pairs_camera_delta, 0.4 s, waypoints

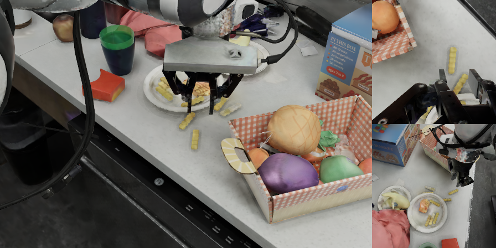R 26 -33 832, -3 72 69, -100 -6 1, 34. Camera 632, 0 -74 -67

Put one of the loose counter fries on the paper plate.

position x=-6 y=+6 z=+12 rotation rx=-1.1 ry=+2.6 rz=+0.0 grip=+1
